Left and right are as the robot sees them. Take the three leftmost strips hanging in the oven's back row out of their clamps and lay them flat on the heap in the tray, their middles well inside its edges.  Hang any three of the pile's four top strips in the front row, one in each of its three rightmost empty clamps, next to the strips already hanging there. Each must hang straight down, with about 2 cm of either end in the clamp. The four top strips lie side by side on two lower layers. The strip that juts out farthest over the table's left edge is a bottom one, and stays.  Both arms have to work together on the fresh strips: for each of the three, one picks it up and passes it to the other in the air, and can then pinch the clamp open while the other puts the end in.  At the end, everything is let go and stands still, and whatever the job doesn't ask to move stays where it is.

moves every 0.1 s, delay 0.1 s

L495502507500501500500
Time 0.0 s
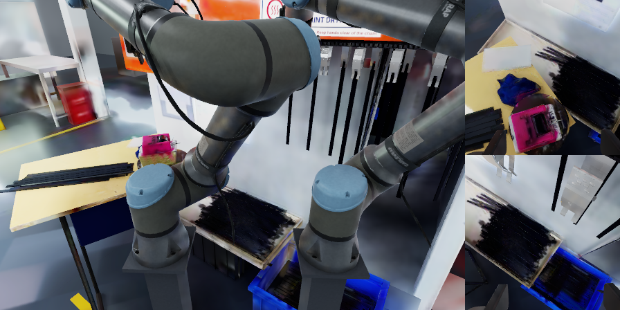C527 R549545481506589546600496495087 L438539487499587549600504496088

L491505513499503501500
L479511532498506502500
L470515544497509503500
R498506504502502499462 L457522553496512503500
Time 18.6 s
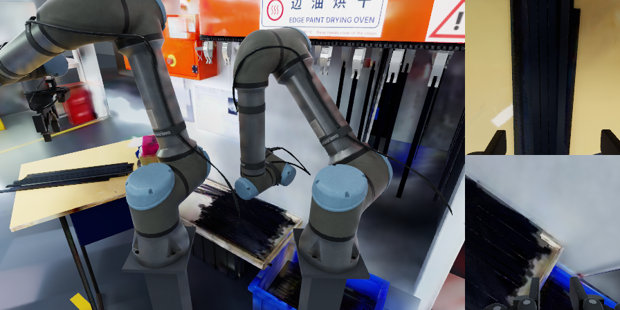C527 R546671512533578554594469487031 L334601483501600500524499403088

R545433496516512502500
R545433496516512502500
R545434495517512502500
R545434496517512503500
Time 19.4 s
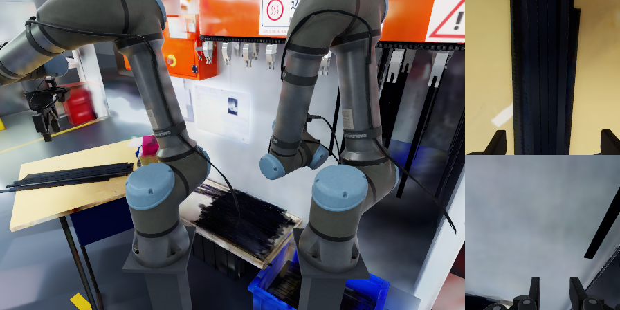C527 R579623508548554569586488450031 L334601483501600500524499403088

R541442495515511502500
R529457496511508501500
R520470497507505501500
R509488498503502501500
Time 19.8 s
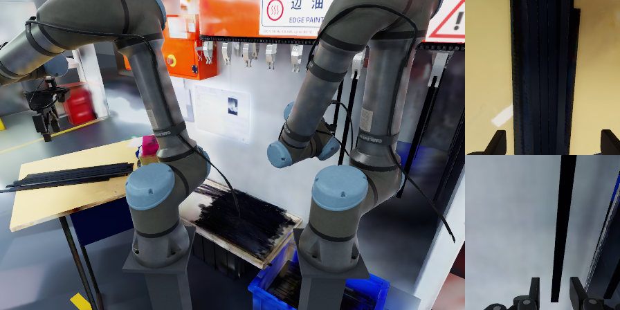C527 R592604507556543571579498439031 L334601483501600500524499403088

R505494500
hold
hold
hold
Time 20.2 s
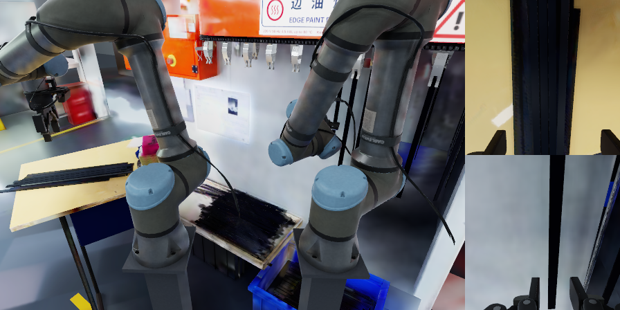C527 R593602507556542571578500438031 L334601483501600500524499403088

hold
R505499506
R511499513
R522500525
R529501533
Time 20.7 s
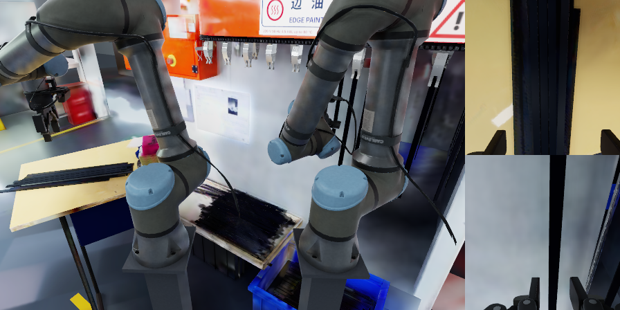C527 R596602510556542571578500438031 L334601483501600500524499403088

R527501531
R519501523
R509500511500500500468
R504500505500500500468
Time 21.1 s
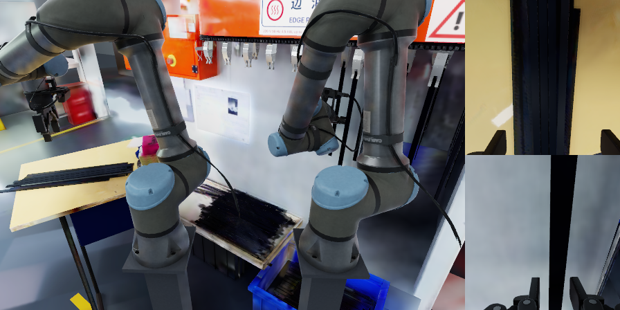C527 R604602520556542571578500438031 L334601483501600500524499403088

R501500500500500500470
R501500500500500499486
R500500500500500500486
R500500500500500500486
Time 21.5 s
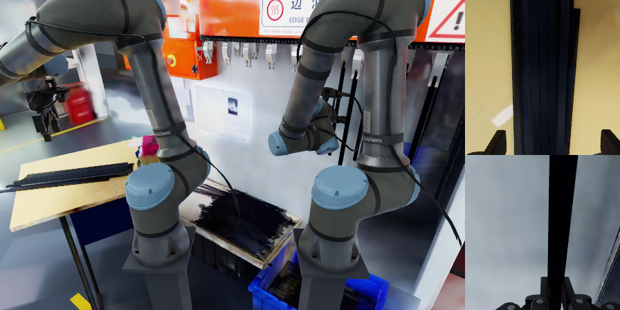C527 R605602520557542571578500438014 L334601483501600500524499403088

hold
hold
hold
R500509500
R500517500
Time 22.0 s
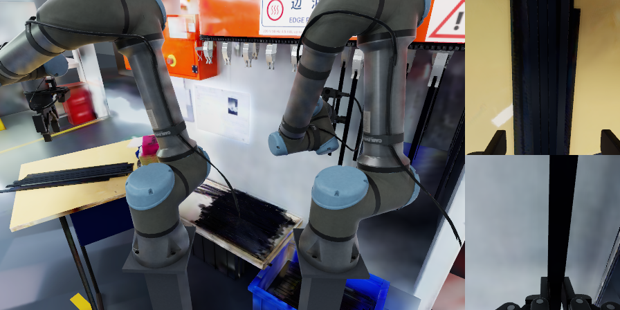C527 R605602520556542571578500438014 L334601483501600500524499403088

R498531499498500499490
R495537499
R478547498493495499490
R463552498489491499490
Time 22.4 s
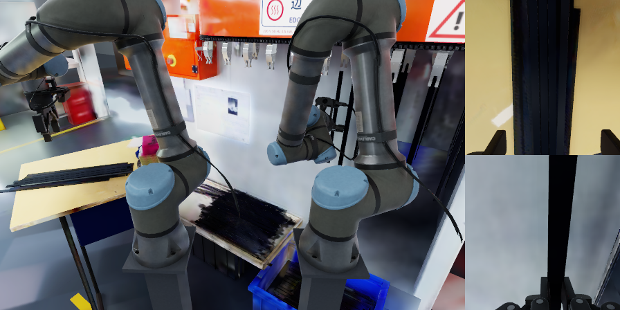C527 R604613520556543570579499438014 L334601483501600500524499403088

R449558497484488498490
R447560497483488498490
R446562496483488498490
R446562496483488498490
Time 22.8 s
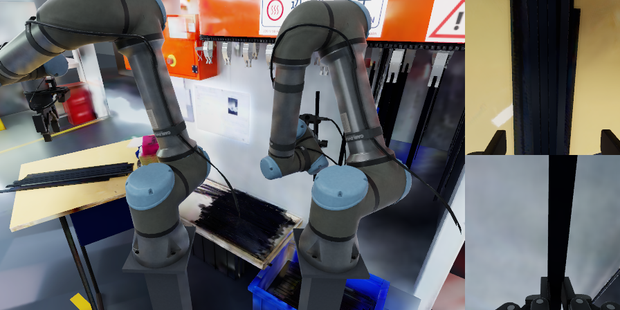C527 R586634519547555569586486451014 L334601483501600500524499403088

R446562496483487498490
R445562497483487498490
R446562496483487498490
R445562496483488497490
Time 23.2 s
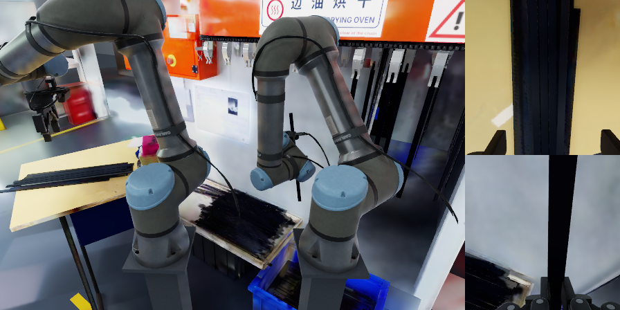C527 R566657518538568562592476470014 L334601483501600500524499403088

R446562496483488497490
R445562496483488497490
R447562496483487498490
R446562496482487498490
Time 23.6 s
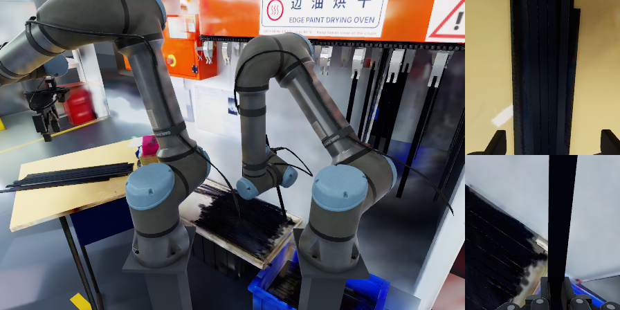C527 R546679517532580552594468491014 L334601483501600500524499403088

R449563500480486498490
R450564504478484497490
R457564512474481496490 L493504498500500500460
R462564518472479496490 L485508495500500500460
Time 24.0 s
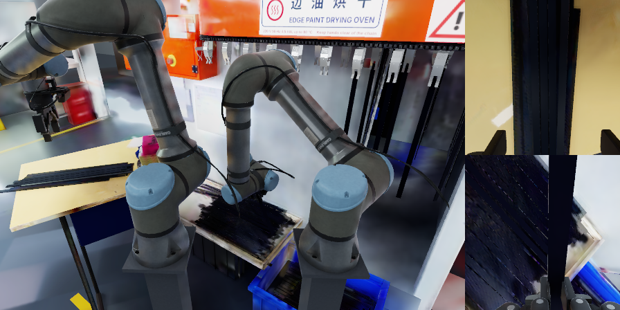C527 R527702518526590535593467518014 L334601483501600500524499403087

R473558527469478496490 L464519490501499501460
R481553531469478496490 L450526486501499501460
R490546536469478495490 L436534482500500500468
R493544537469478495490 L433535481500500500478
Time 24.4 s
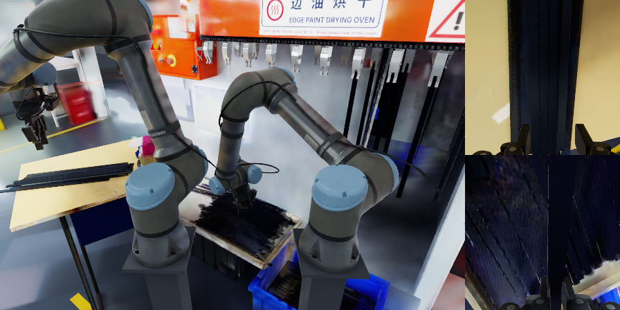C527 R517723528525597505581476554014 L321609479500600500525500403038

R496545537469479495490 L430537480500500500493
R496548535470480496490 L431537480
R499548520482487497490 L436537482
R500547508492494499490 L441538483
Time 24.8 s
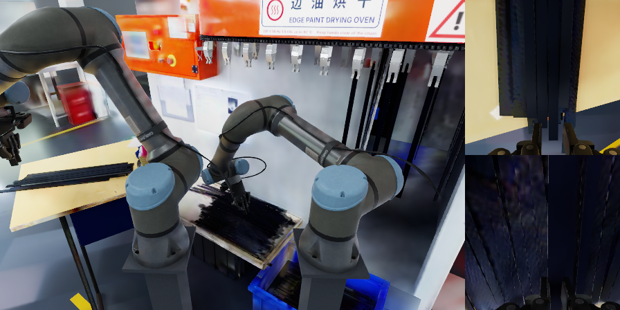C527 R514740542533592477562497578014 L296622472500600500525500403023

R502537498 L459530488
R500528500 L473523492
R502514498 L489511498
R501506499 L495505499
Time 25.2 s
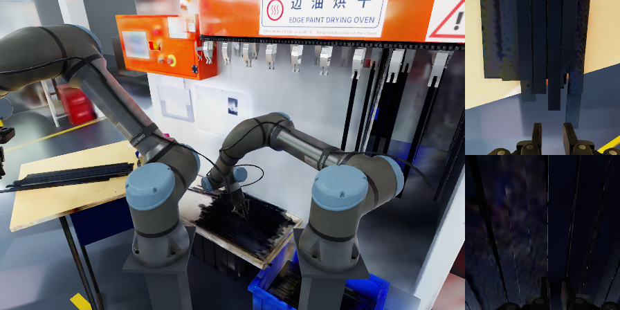C527 R514752543534591475560500580014 L282632468500600500525500403023

hold
hold
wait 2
R501500499500500500518 L504506500
R500499500500500500518 L509512500
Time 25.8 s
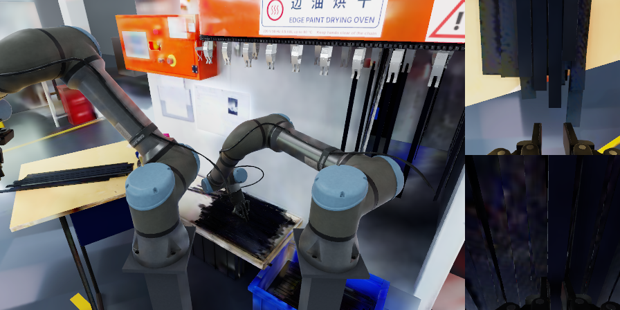C527 R514753543534591475560500580014 L281633468500600500525500403023

R500491500500500500518 L514517500
R499482501500500500508 L515517501
R500462496504503501500 L510514501
R501449491508506501500 L504509501
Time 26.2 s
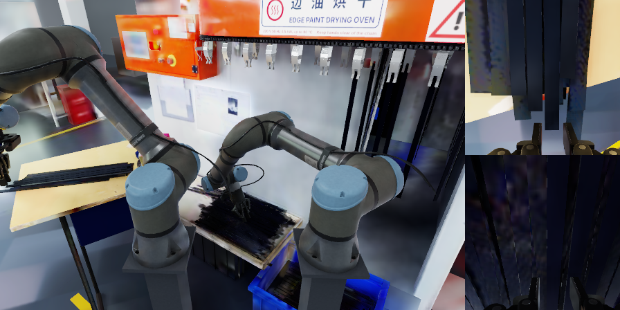C527 R515748542534591475560500580031 L286640468500600500525500403023

R502445479518513503500 L500506501
R502452470526518504500 L501507500
R504456463530521504500 L501505500
R504456464530521504500 L501503500
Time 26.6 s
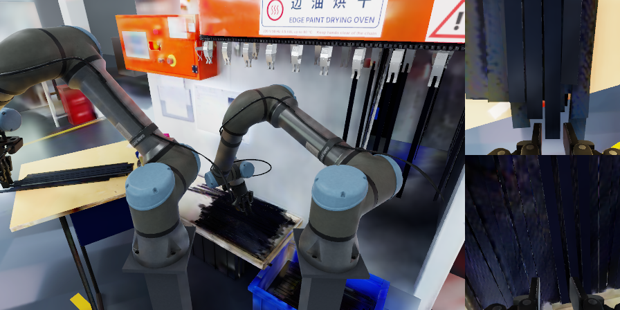C527 R516731534528596492573485566031 L286641468500600500525500403023

R503451463527524504500 L500502500500499500477
R502446461526526505500 L500502500500499500477
R499438463520528506500 L500501500500500500478
R498434463517529507500 L501501500500500499486
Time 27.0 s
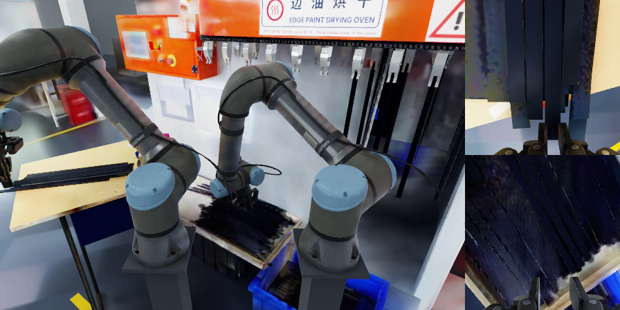C527 R518713519524596517590471532031 L286642468500600500525500403014

R495430467510530508500 L501493500500500499486
R493430467506530509500 L501485500500500500486
R491429471500530510500 L502470501
R490428471497530511500 L504459502
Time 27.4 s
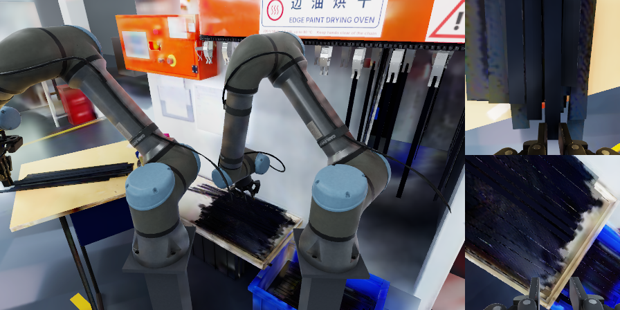C527 R516688507522596519597479493031 L287639468501600500525500403014

R489427473496530511500 L513444504500501500490
R490427473496530511500 L519434506500502499490
R490428473496530511500 L526427507
R490428473496529512500 L527427508500502499490
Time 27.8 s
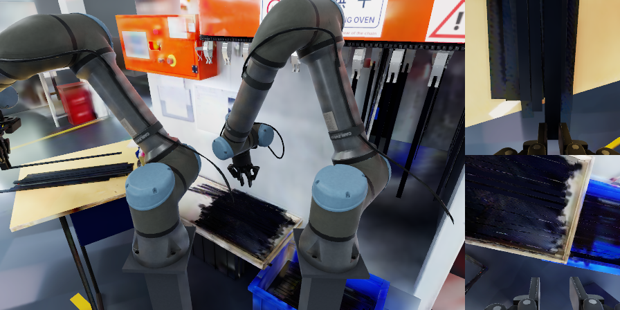C527 R512662497514599507590491457031 L293620469502600500523500403014

R491428474496529511500 L536431509500503499490
R491427476496529511500 L543435510501503499490
R490425481496528511500 L556449511501504499490
R490424485497527511500 L563460511501504499490
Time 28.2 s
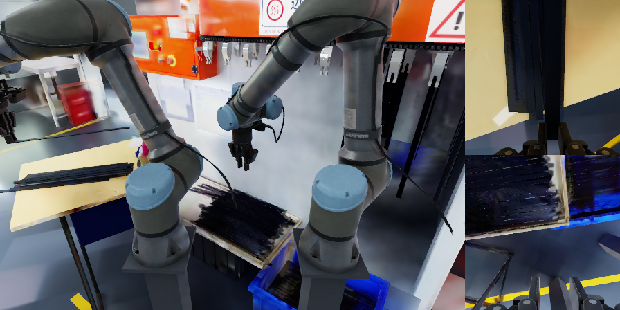C527 R509635487501600499568499427031 L307596473504600500520500402014

R491423491497526510508 L571476512500504498490
R492423495496525509508 L574485512500503498490
R492422501497523509508 L576493512500503498490
R493423505497521508500 L576494512501504499490
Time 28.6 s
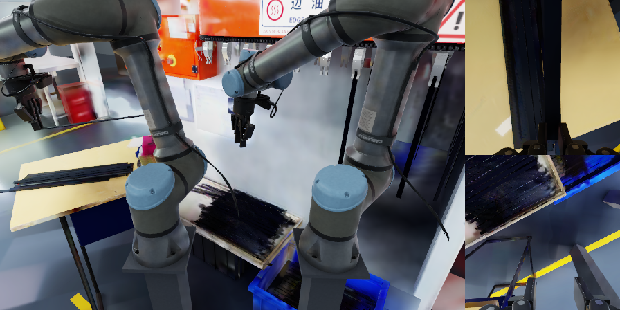C527 R505607484487599497541502409039 L332588477507600500515499401014

R494423509497520508500 L576495512501504499490
R494424511497520508500 L576495512501504499490
R494428511498519507500 L575495511500504498490
R494433511498517506500 L576495511500504498490
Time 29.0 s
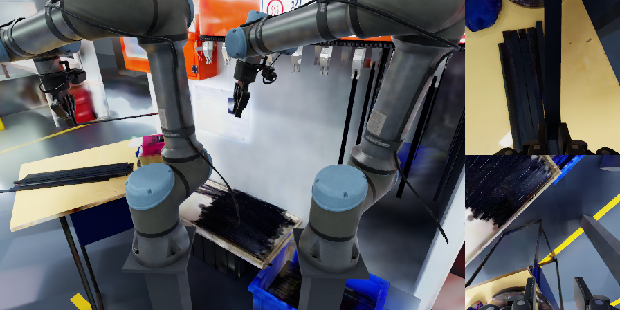C527 R503579487477597498515501401039 L361586481509600500510500401014

R496451508498512504500 L576495512500504498490
R498467505499508503500 L576495512501504498490
R499487502500503502500 L576495511501504498490
R500494501 L576496511501503498490
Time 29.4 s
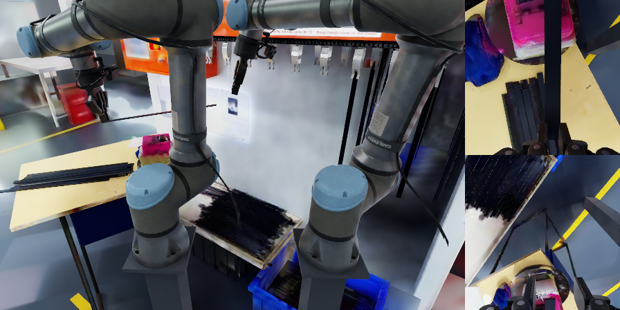C527 R502562490472596500501500400039 L388585485512599500505500400014

L572496511500503499490
L566496510500503499490
L548497507
L532498504501502499490
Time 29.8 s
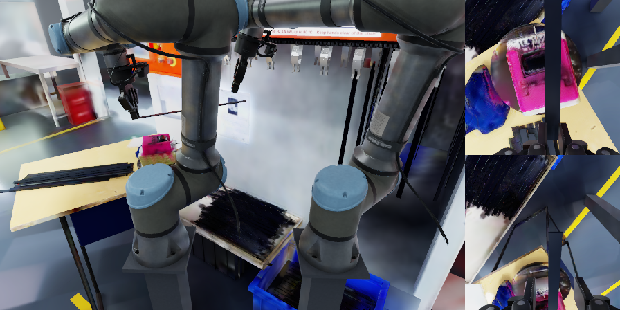C527 R502562490471596500500500400039 L414584489513599500501500400014

L514499502
L506498501
hold
hold
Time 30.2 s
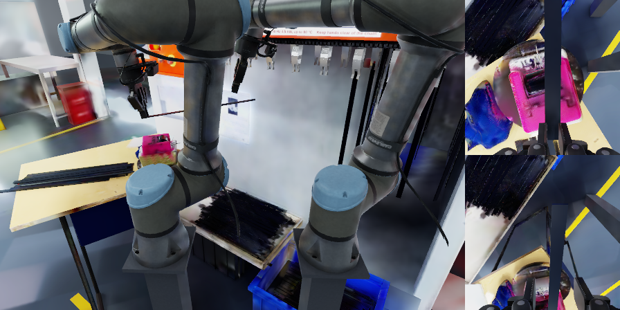C527 R502562490471596500500500400039 L420584490514599500500500400014

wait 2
R498505500
R497510499
R494522498500501500500
R492531498
R493529498
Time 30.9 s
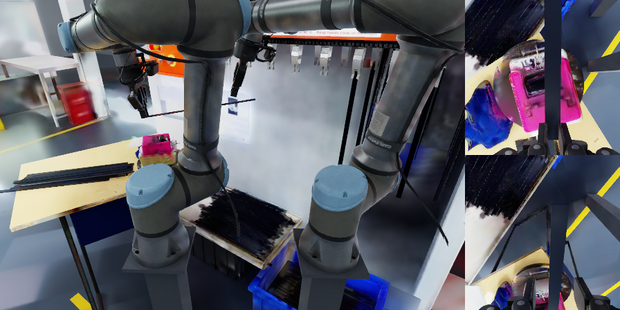C527 R500566490470595500500500400039 L420583490514599500500500400014

R494521499499501499500
R497511500500501499460
R498506500500501499460
R500502500500500500461
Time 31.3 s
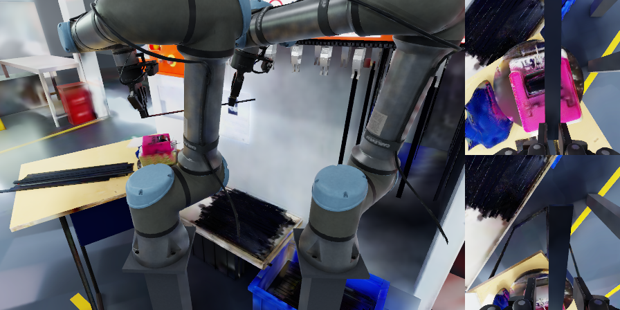C527 R499573489471596501499500400030 L420583490514599500500500400014

R499500500500500500479
R499500500500500500485
R499500500500500500485
R499500500500500500485
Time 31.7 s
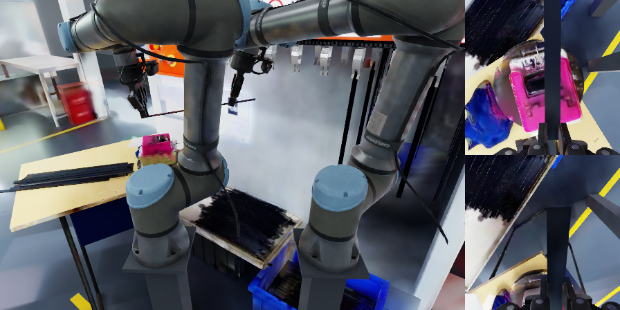C527 R499574489471596501498500400014 L420583490514599500500500400014

hold
L500500500500500500514
L500500500500500500510
R507500499501498497490 L493495500500500500510
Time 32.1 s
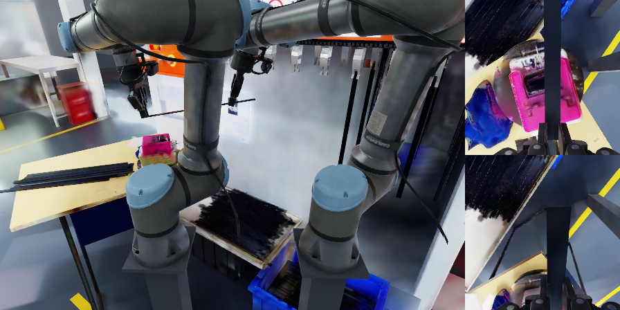C527 R499574489471596501498500400014 L420583490514599500500500400018

R515500499502496494490 L486490500
R534500497506492487490 L464489498499499500500
R548500496510489481490 L449492496499498501500
R562502494513485475490 L433507493499497502500
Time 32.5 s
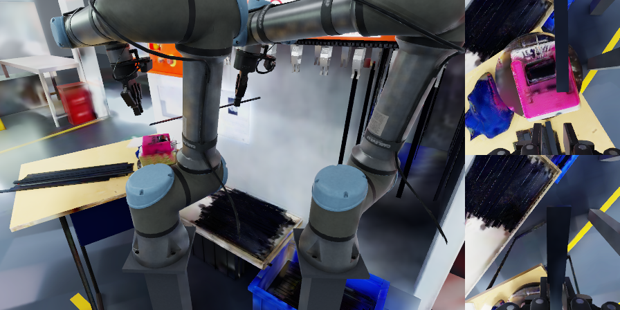C527 R506574489481598504505505400014 L412580489514599500500500400024

R566504494514484473490 L430520492500496502500
R568506493514483472490 L426529490500495502500
R566508493514483471490 L427529490499495502500
R565510493514483471490 L427529490499495503500
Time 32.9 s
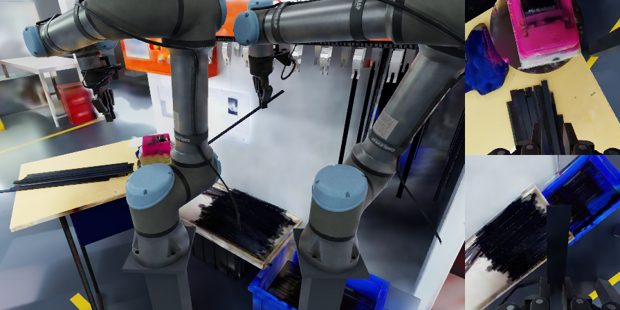C527 R530576486513597520529516406014 L386586487511599501506500400024

R564510494514483471490 L426529490499496503500
R564509495515483472490 L426529489500495503500
R563507495515483471490 L426529490500496502500
R558501500515484471490 L427529490500495502500
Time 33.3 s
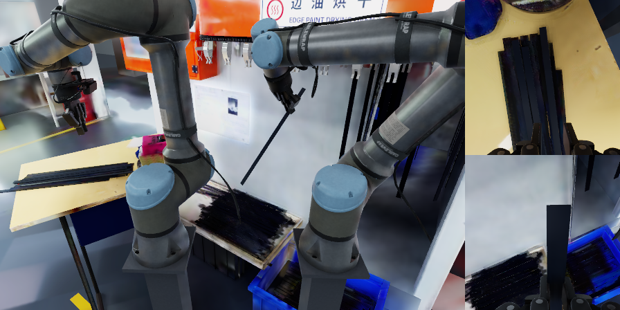C527 R554579484540581543555516418014 L359597483507600501511500401024

R553495505514484471490 L426529490499496502500
R543489512513485474490 L427529489499495503500
R536487514512485476490 L426529490499495503500
R524489512508490482490 L427529490500495503500
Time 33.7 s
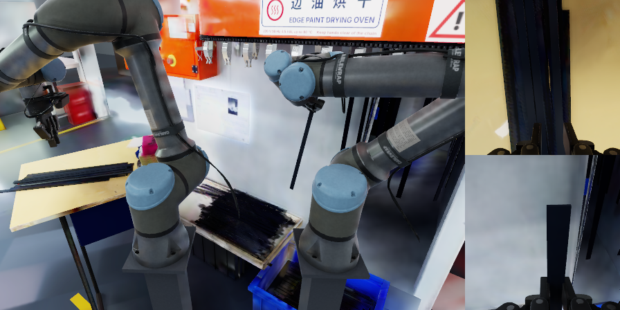C527 R572577486553555565574507433014 L332607480504600500517500402024

R516492508506493488490 L426529490500496502500
R507496503502497495490 L428531489500496502500
R503499501 L429534489499496502500
L439540488499497501500
